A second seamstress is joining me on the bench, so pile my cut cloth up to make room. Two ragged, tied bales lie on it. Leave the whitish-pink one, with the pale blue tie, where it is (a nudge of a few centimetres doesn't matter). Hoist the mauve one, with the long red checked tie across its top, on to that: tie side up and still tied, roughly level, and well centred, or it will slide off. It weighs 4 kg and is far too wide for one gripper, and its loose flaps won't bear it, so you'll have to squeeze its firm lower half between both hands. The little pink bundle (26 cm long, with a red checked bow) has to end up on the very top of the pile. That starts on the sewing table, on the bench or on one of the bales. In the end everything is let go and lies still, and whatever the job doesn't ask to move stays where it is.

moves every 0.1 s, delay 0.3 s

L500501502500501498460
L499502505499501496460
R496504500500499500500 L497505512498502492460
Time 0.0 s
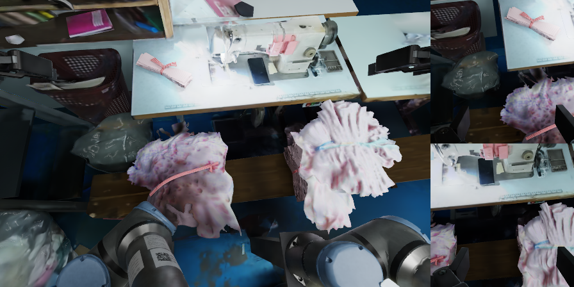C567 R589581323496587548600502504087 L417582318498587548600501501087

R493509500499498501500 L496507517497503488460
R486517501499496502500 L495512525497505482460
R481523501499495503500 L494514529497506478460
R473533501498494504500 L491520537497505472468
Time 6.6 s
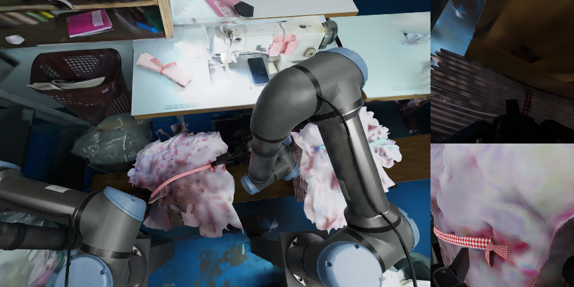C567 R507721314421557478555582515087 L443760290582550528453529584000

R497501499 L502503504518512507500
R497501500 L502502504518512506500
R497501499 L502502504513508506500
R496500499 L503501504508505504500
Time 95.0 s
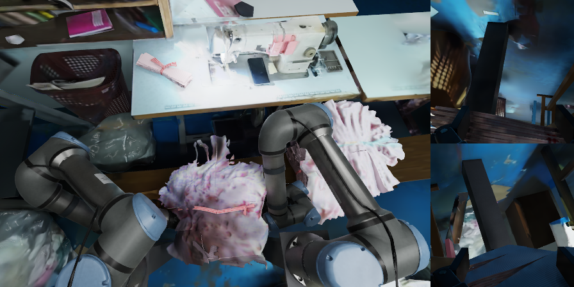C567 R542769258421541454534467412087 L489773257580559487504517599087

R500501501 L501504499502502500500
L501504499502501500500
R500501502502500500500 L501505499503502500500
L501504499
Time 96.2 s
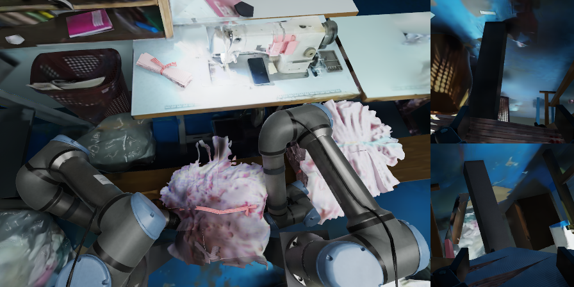C567 R543770258421542455535470411087 L490774256581558488507511599087

L495500501
L498503500
L498503501
L498503500
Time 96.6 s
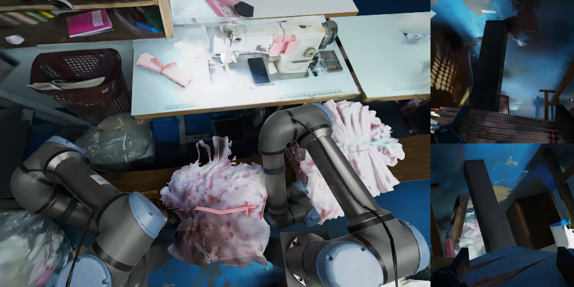C567 R543770258421542455535470411087 L489772256581558488507512599087

L499502500
L498502501
hold
hold
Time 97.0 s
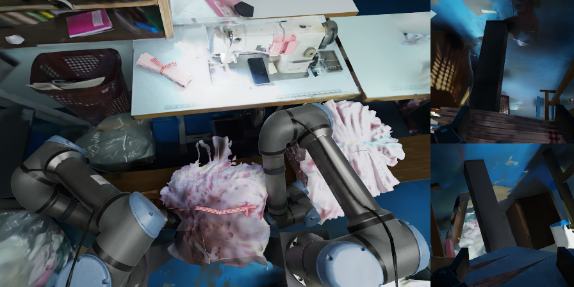C567 R543770258421542455535470411087 L489772256581558488507512599087

hold
hold
hold
hold
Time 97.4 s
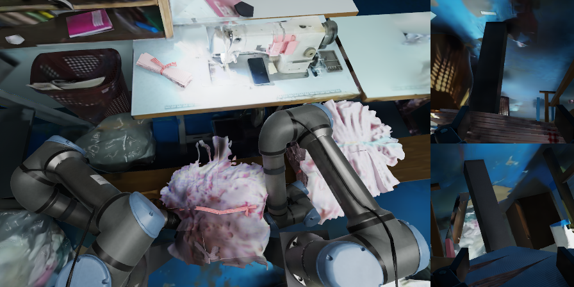C567 R543770258421542455535470411087 L488772256580558488507511599087

L499498500
L499497500
L499496501501500499500
L499496501
L498495501
L499494500501499499500
L499494501
L500495501
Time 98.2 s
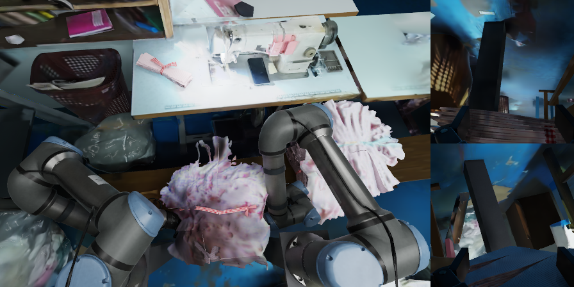C567 R543770258421542455535470411087 L487771257581558488507511599087

L500495502501500499500
L499495503502500498500
L499495505503500498500
L500495505503500498500
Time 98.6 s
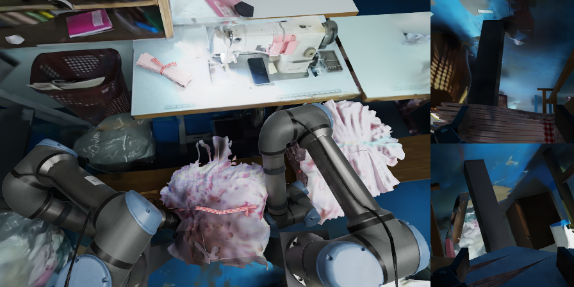C567 R543770258421542455535470411087 L487770257581557490506509599087

L500495507504499498500
L500495508505499498500
L500495508505499498500
L501495508505500498500
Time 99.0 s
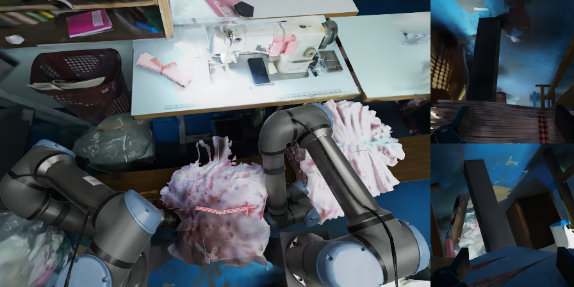C567 R543770258421542455535470411087 L486768259582556492506506600087

L500495508504500498500
L500496508504500498500
L500497507504500498500
L500497506504500498500
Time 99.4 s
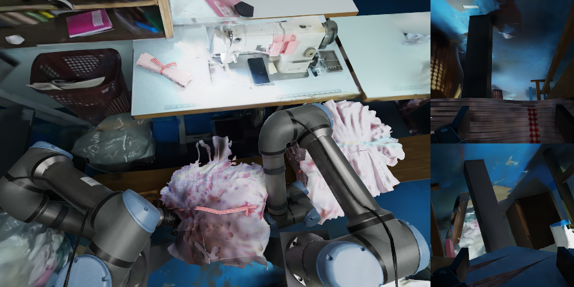C567 R543770258421542455535470411087 L486767262584555496505500600087

L501498504503500499500
L501498504503499499500
L501498504
L502497505503499499500
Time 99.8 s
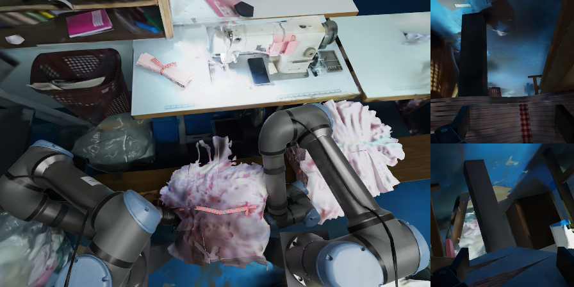C567 R543770258421542455535470411087 L486766264585553498505495600087

L502497503
L502497503502500499500
L501498503502500499500
L502498503
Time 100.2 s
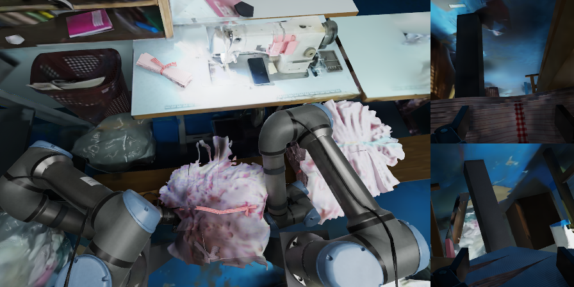C567 R543770258421542455535470411087 L486765266585553501504492600087

L501498503502500499500
L501498502
L501498503
L501499503502500499500
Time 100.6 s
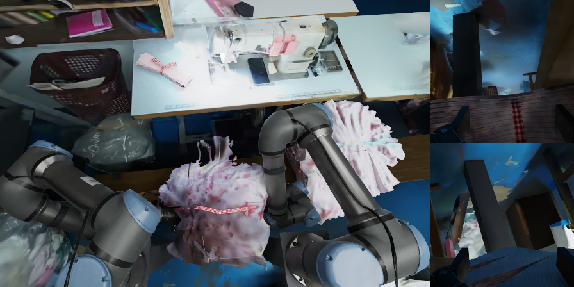C567 R543770258421542455535470411087 L486765267585552502504490599087

L501499503
L501499503502500499500
L501498502
L501498503502499500500
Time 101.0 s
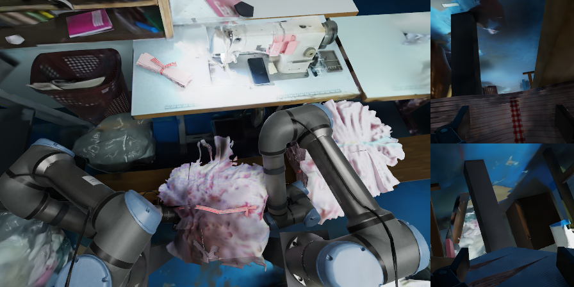C567 R543770258421542455535470411087 L486765268586551503504488599087

L501498503
L502498503502500499500
L502498501
L501499501501500499500
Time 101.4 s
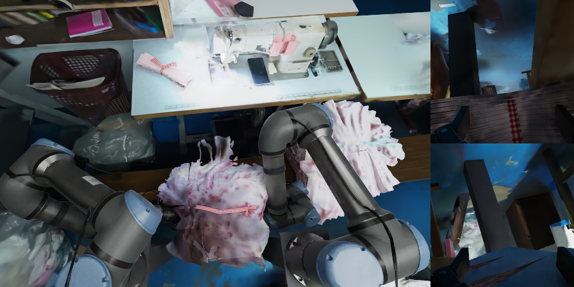C567 R543770258421542455535470411087 L486764269586551504504486599087

L501499501
hold
L501498500
hold
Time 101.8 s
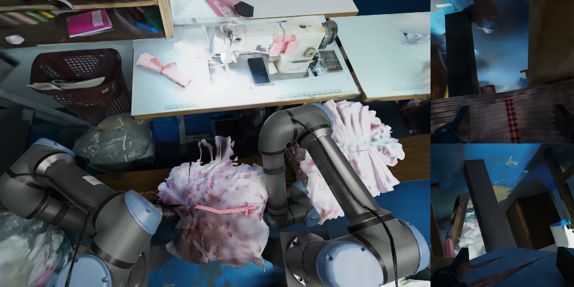C567 R543770258421542455535470411087 L486764270586550505504485599087

hold
hold
hold
hold
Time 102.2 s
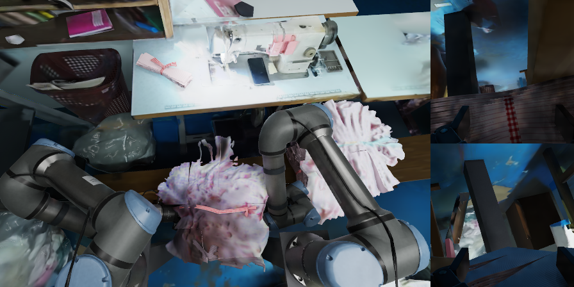C567 R543770258421542455535470411087 L487764270586550505504484599087

L500499500
L500498500501500499500
L500497500
L499496500
L499495500500500499500
L499494500500500498500
L499494500
L500494499500500498500
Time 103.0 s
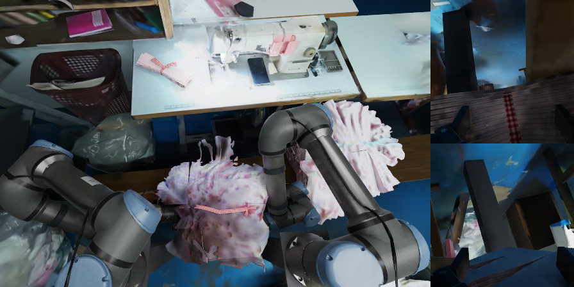C567 R543770258421542455535470411087 L486763270587549505503483599087

L499494499500500498500
L499493500
L500494500499500498500
L500494500
